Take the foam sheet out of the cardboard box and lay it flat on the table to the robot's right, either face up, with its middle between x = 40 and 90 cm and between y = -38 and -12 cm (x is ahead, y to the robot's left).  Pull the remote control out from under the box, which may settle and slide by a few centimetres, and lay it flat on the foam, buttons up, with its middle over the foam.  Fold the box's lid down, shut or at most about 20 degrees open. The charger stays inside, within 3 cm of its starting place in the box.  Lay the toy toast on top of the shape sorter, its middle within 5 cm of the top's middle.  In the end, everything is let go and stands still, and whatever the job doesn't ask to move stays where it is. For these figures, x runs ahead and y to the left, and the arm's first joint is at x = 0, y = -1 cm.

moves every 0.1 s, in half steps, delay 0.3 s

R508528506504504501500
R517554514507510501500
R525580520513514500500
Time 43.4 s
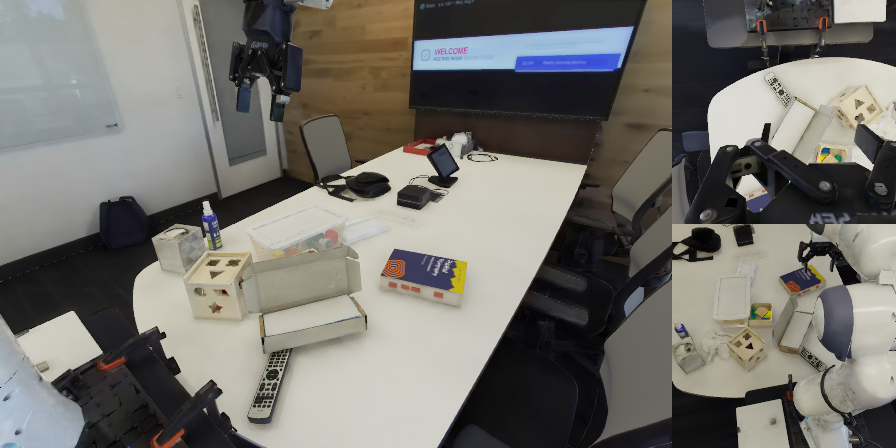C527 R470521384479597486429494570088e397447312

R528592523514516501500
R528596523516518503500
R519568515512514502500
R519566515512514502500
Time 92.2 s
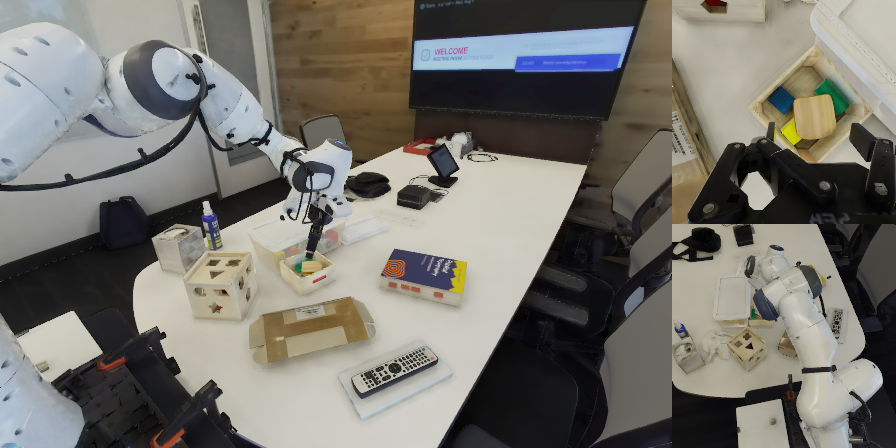C527 R477632467471595508512495599080e427509384

R493526515496506502500
R492524509496506502500
R492524507496506502500
R492524507496506502500
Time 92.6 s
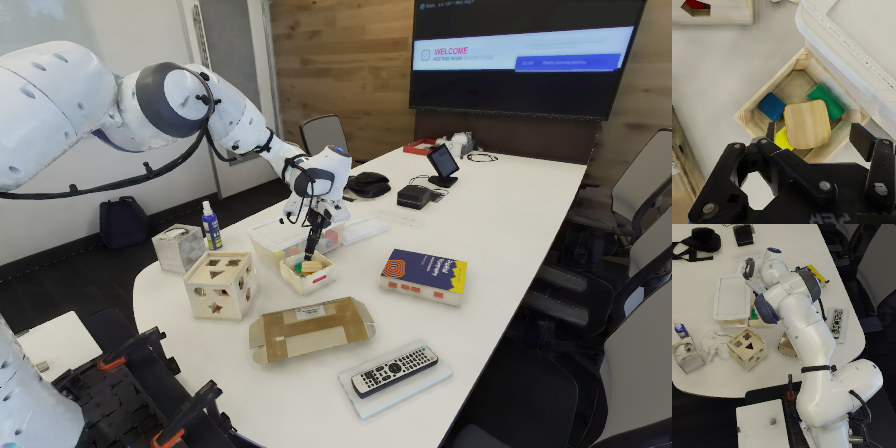C527 R476637471470595508514496599080e428515385

R492522507497504500500
R495516506
R496510505
R499508504496504499500
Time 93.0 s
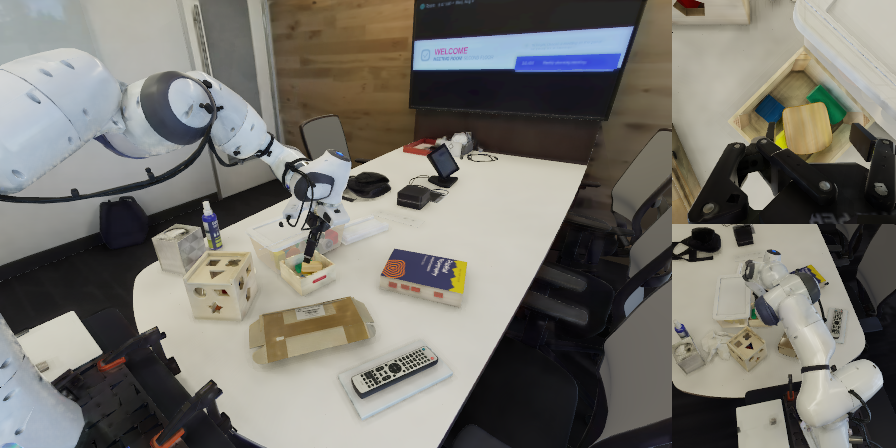C527 R475640471469595508514496599080e428518385

R499506504496506499500
R499506504496506499500
R499506502
R498506499
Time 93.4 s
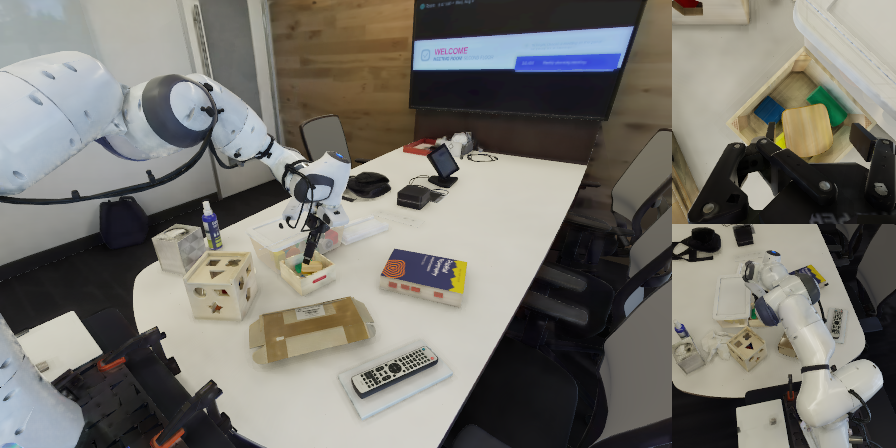C527 R475640472469595508514496599080e428519385

R498502499
hold
hold
R498498496
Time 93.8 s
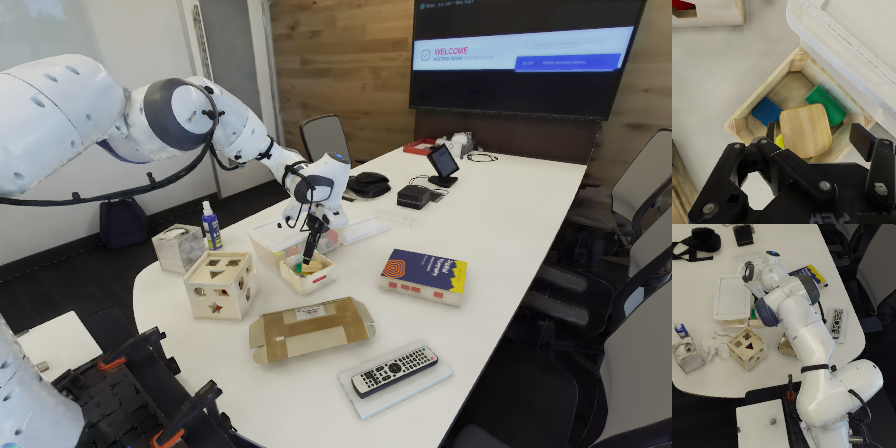C527 R475641472469595509517497599080e428520386

R498500496
hold
hold
R496518499500502500500
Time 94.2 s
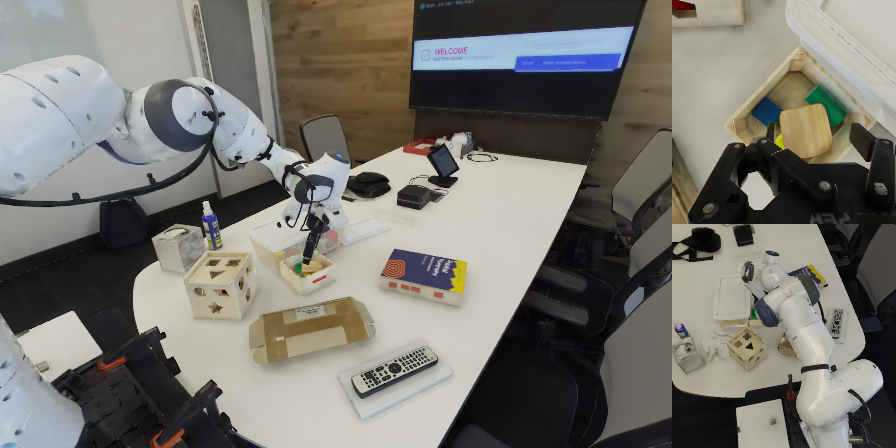C527 R475641472469595508517497599080e428520386

R493532499500504500500
R493538499500506500500
R495540503
R498536509
R500532513505504497500
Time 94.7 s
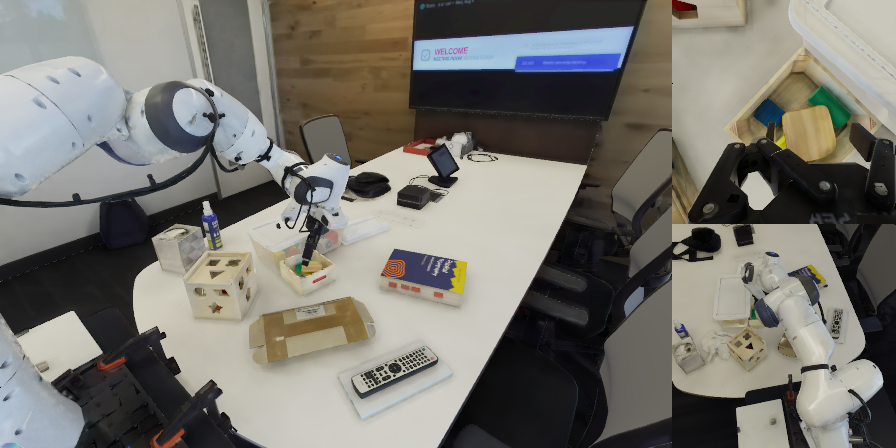C527 R474643472468595507517499599080e428521386

R501528514505502497500
R503520515505502497500
R503518515505502497500
R503518515505502497500
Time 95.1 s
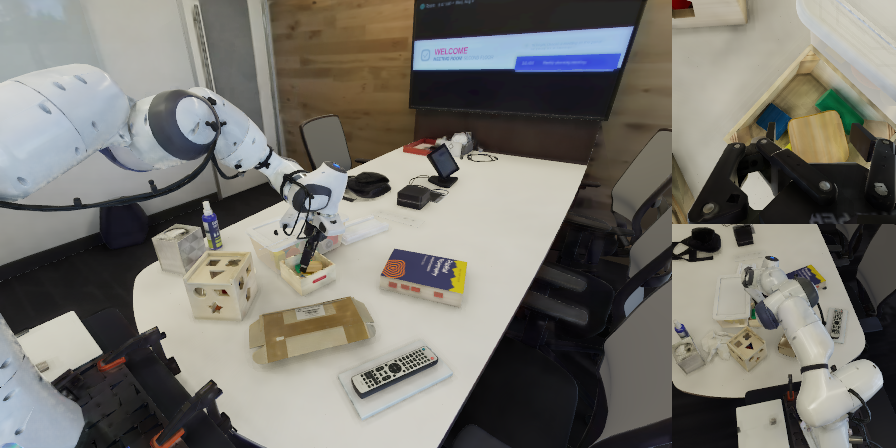C527 R472648471468595506518500598080e428524386

R504518514504504498500
R503518513504504498500
R504516514504502498500
R506512512505502497500
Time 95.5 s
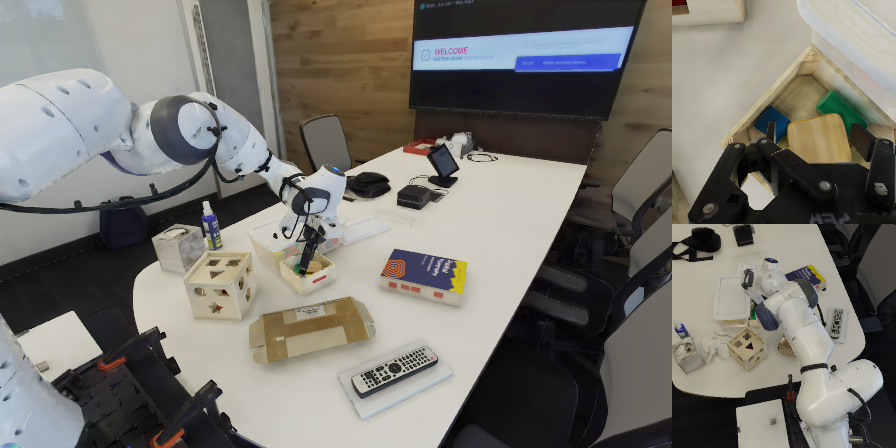C527 R471650471468595506518500598080e428526386

R506508512505502497500
R507506511505502497500
R507504511504502498500
R507504511504502498500
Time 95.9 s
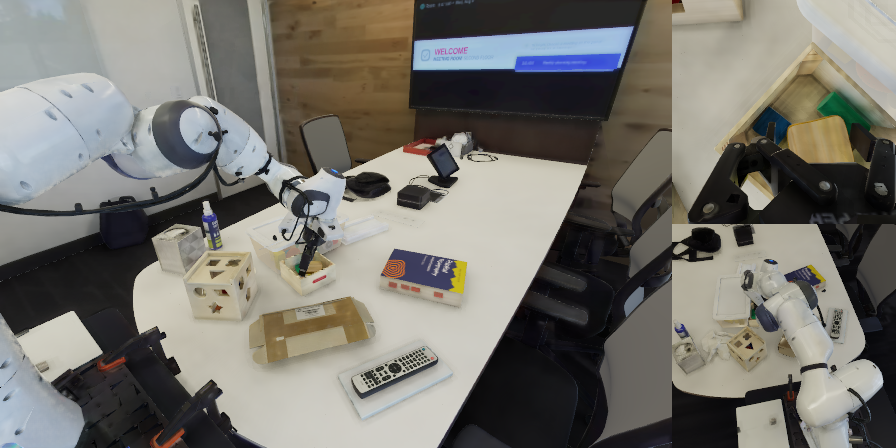C527 R471652471468595506518500598080e428527386

R505504509
R503504505503502500460
R502502504503502500460
R500500503502502501460
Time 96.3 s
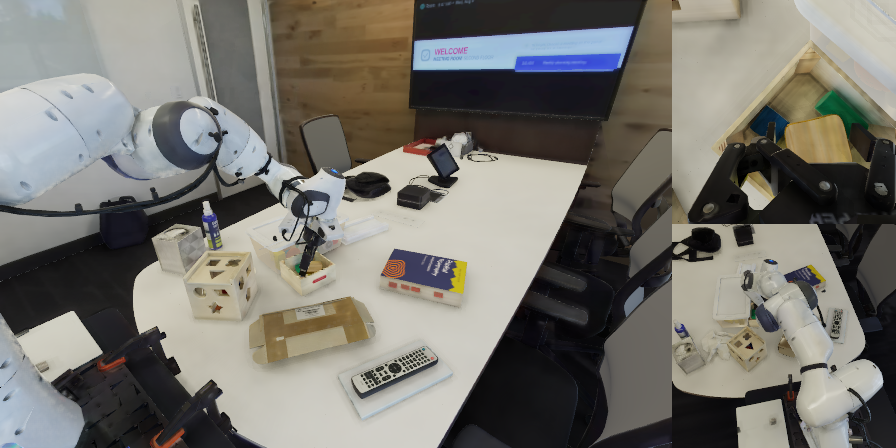C527 R471652472469595507518499598080e428527386

R499498502502500501460
R500500500502500501460
R500500500502500501460
R500500500502500501460
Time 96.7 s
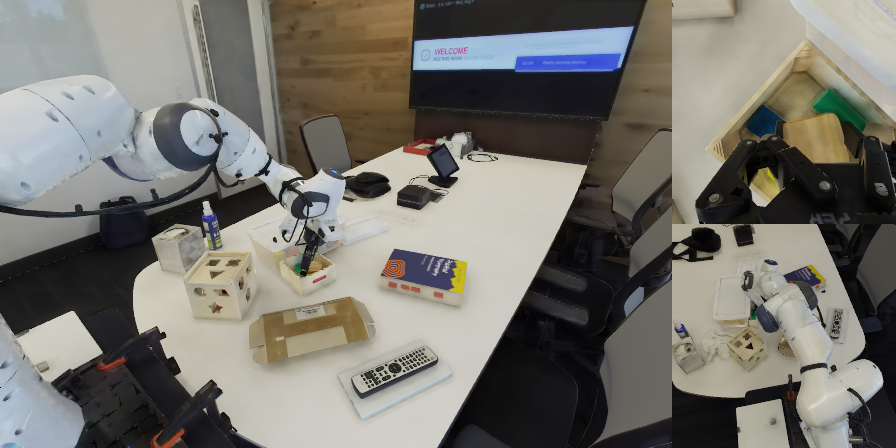C527 R472653473470595508519498598065e428528386

hold
hold
hold
hold
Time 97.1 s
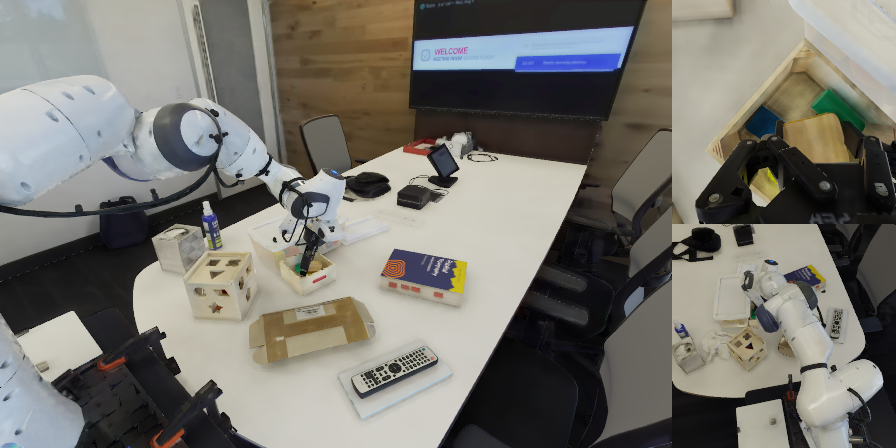C527 R472653473469595508520498598065e428528386

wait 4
R501478493
R500456487
R500426482
R496400473
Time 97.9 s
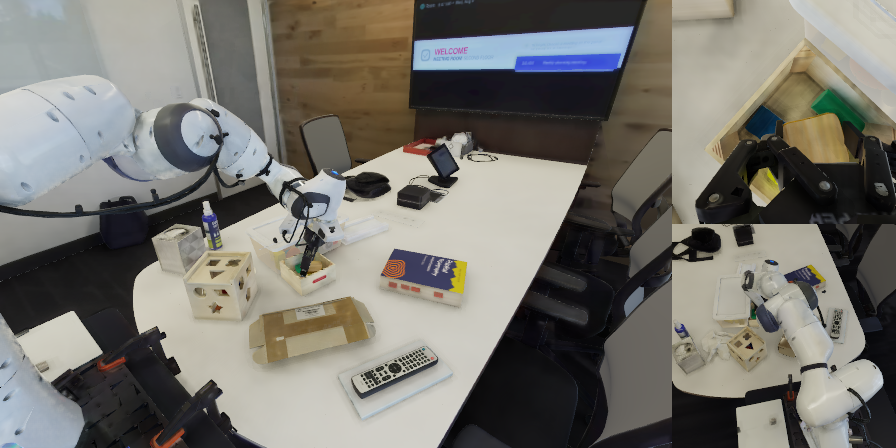C527 R472653473469595509519497598065e429527386

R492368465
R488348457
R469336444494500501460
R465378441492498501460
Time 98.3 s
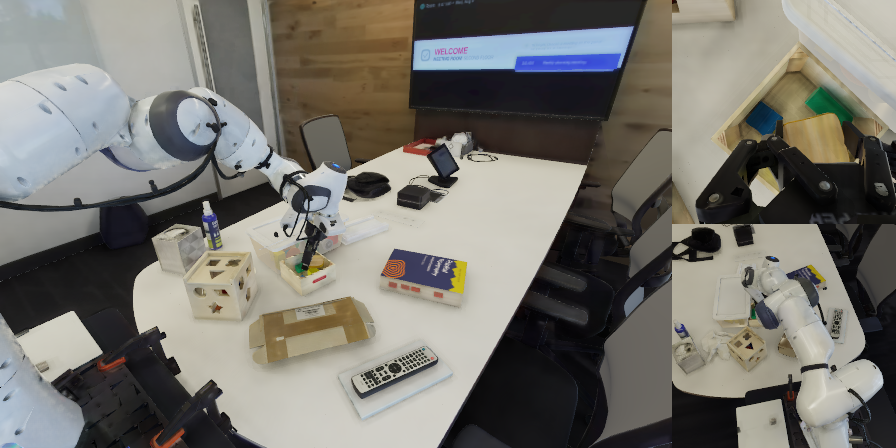C527 R474645473470595511519495598064e428521386

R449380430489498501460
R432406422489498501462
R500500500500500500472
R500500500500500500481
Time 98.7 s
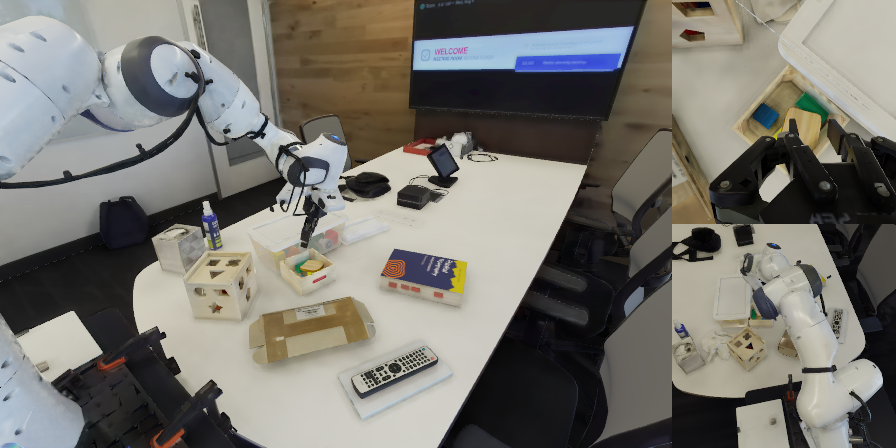C527 R473626473470594513520493598033e426505383

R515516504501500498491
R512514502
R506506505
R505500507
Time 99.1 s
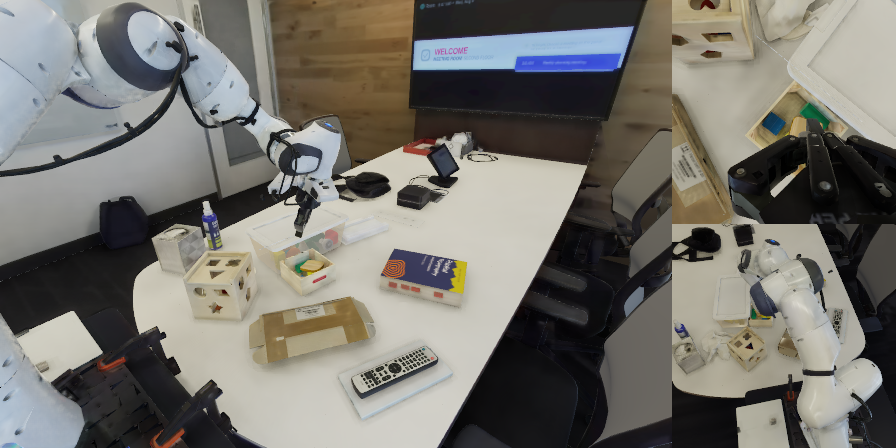C527 R469620470469594513520493598000e423497382

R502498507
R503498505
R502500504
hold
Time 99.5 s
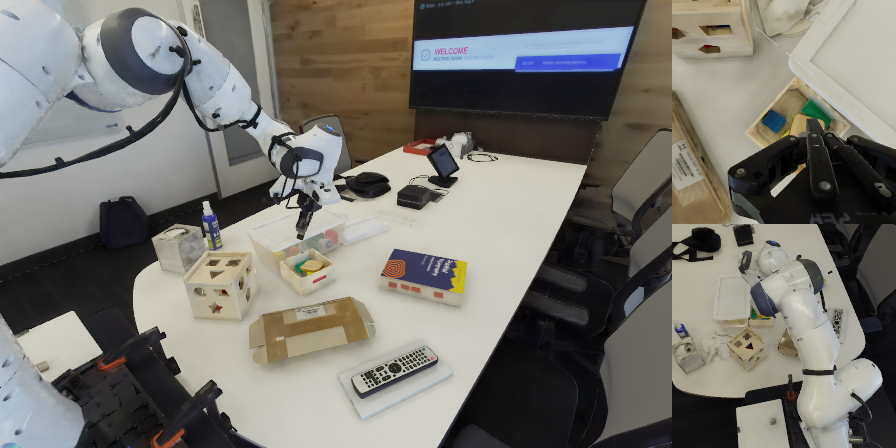C527 R470621470470594513519493598000e424498382

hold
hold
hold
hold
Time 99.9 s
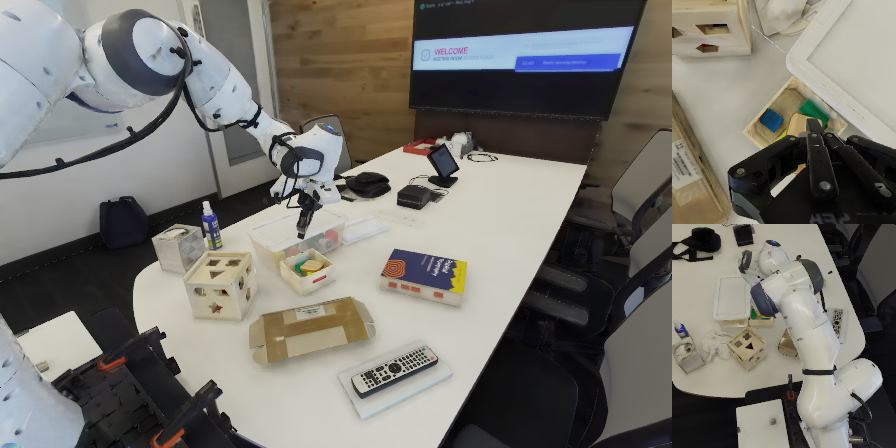C527 R471621471470594513519492598000e424499382

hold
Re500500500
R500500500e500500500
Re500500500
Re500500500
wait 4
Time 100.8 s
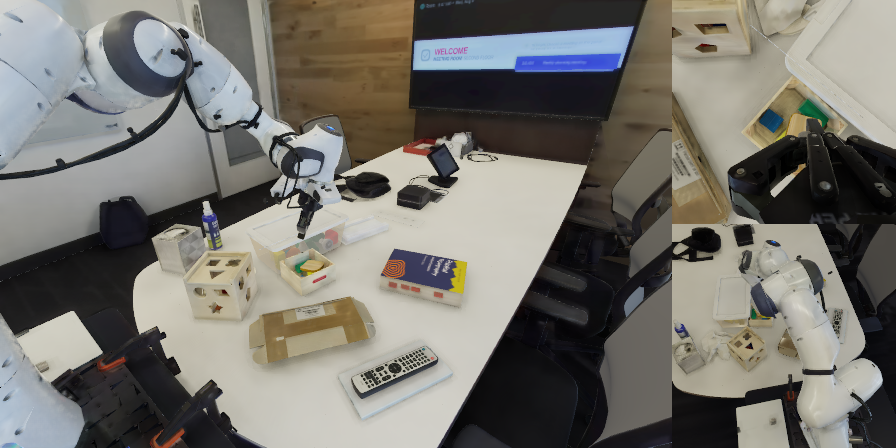C527 R471621471470594513519493598000e424499382

R503502497503490493540
R504506495506482487540
R506508492509470479540
R507512488513462472540
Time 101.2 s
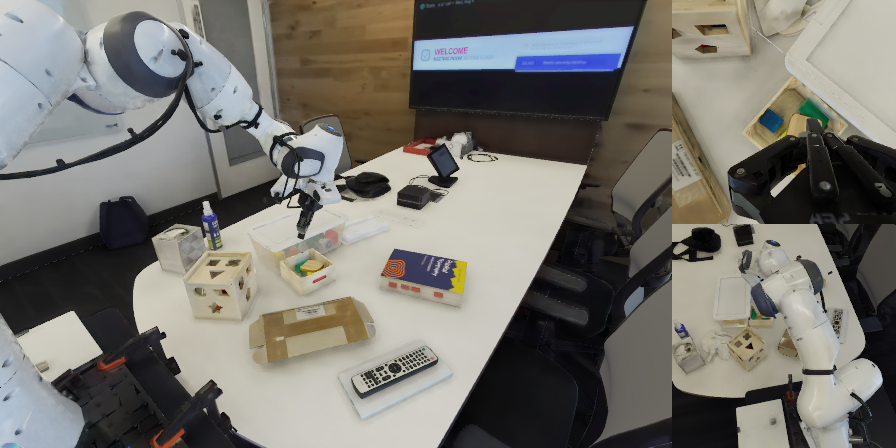C527 R471621471469594513520493598001e424499382

R505514484514456467540
R502512478514452467540
R500506474512450466540
R500500472512450466531
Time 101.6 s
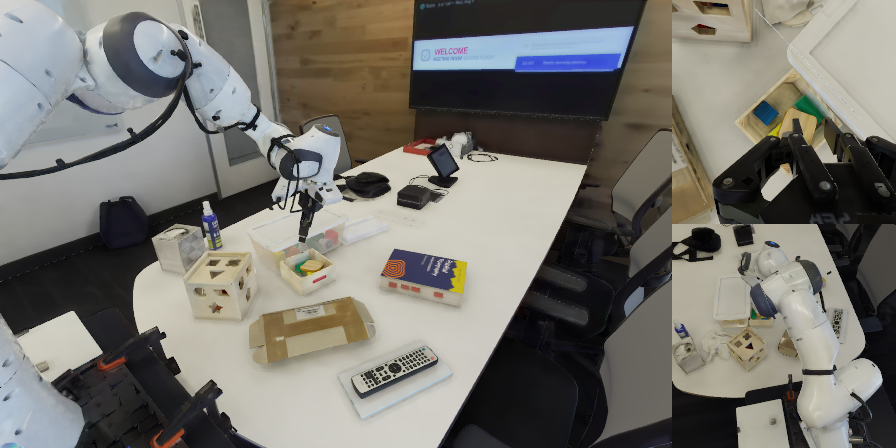C527 R472623472475596515507487599035e423499383

R500496469513450464522
R498494468515450466513
R496494466512448466500
R496492466512448466500
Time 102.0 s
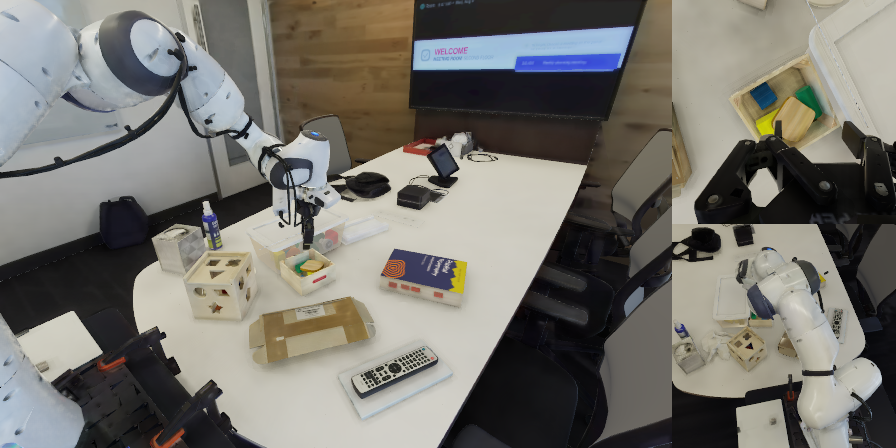C527 R474627472485597517484480597071e421498383

R498492468512448466500
R498492468512448466500
R501492467514448467500
R501490467514448467500
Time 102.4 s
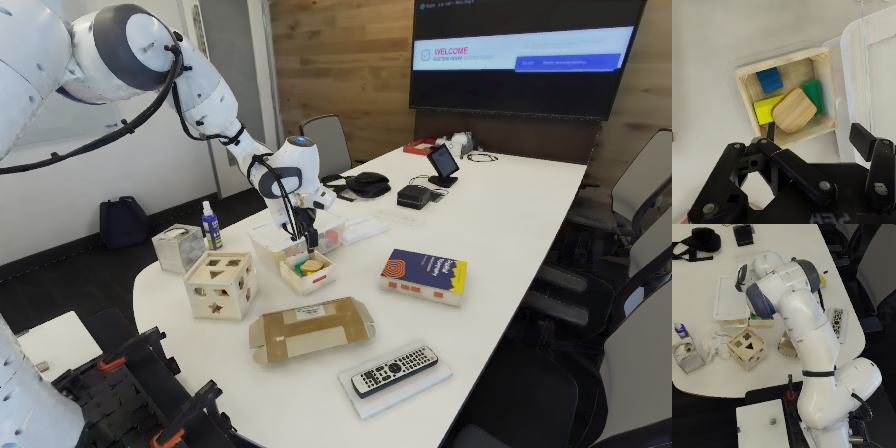C527 R475629471496597522459478589080e420496382

R501490467512448466500
R501490467512450466500
R501492470512448466500
R499494473513448464500
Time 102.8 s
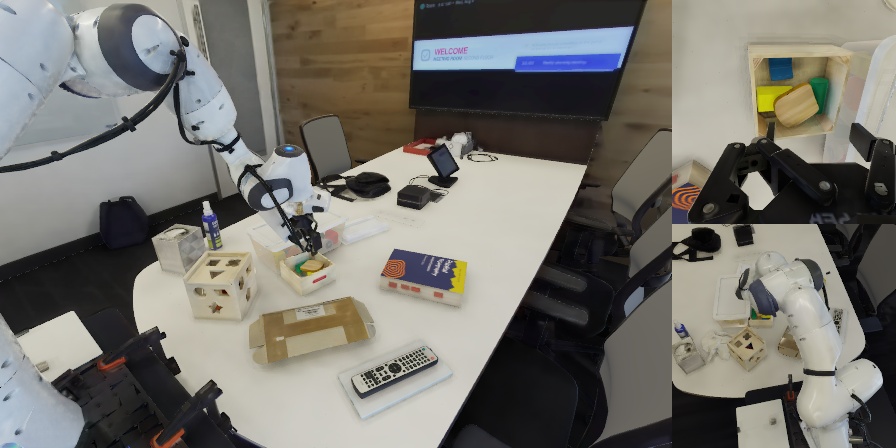C527 R475631469504595530437479575080e423495381

R499504479512450466500
R500518487512452466500
R498530493508458471500
R496534499506466474500
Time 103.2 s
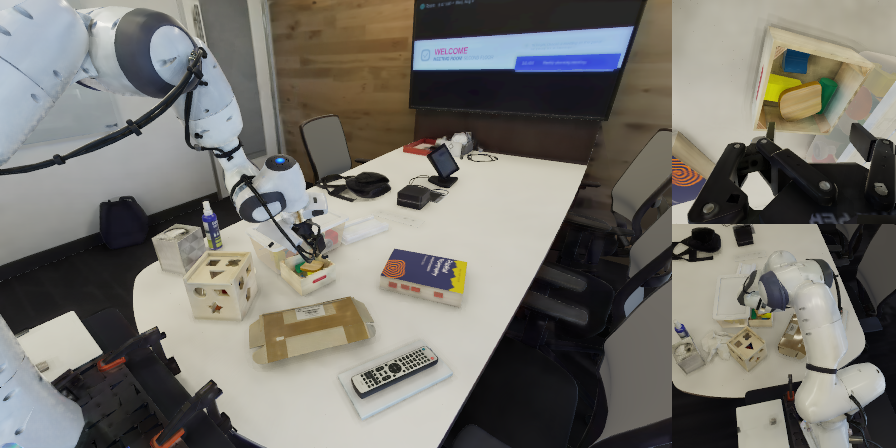C527 R476632468510592539420484558080e430495377

R495532503505472478500
R494524508506476479500
R497516510507478482500
R500514510505480484500
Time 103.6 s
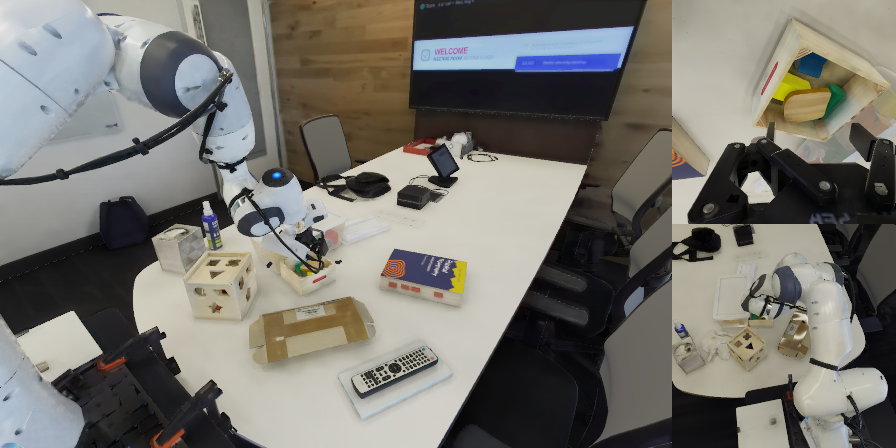C527 R477636467512589544410491543080e439499374

R501514508505482484500
R500514510504482483500
R498512509504484485500
R497508507503486487500
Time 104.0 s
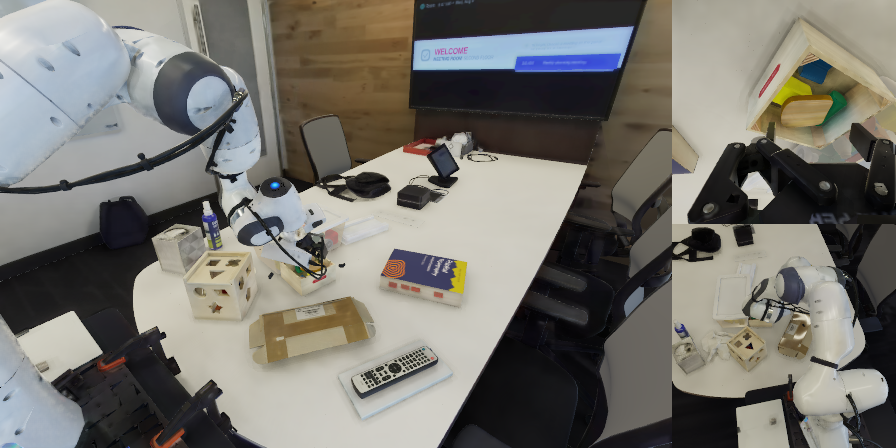C527 R476639468513587547407494536080e442503373

R496502505502490488500
R497498503502490488500
R496496502502492488500
R496496502502492491500
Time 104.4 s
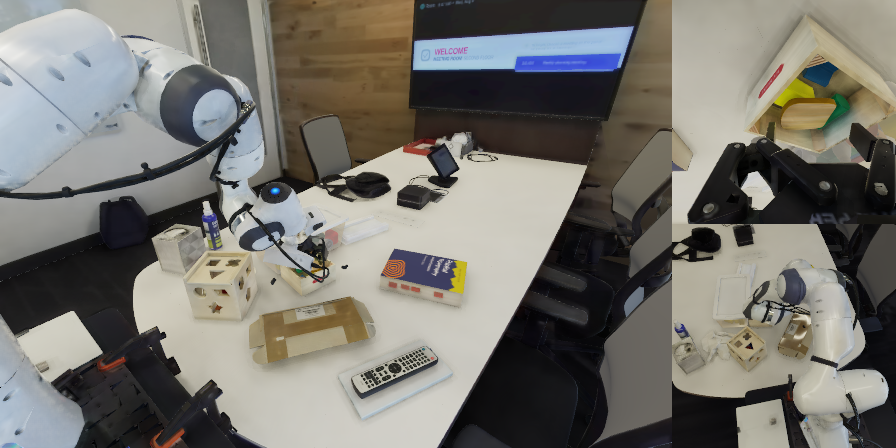C527 R476642469513586549406496533080e443506373

R493498499501492493500
R494498498499494494500
R497498495
R497498495
